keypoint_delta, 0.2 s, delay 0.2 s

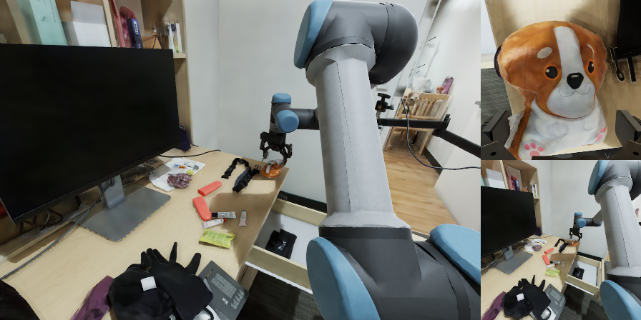R 184 462 913, 4 99 10, -86 -1 51, 85. Camera 533, 3 46 89, 100 -6 0

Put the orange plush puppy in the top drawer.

R503537501493501500503501499
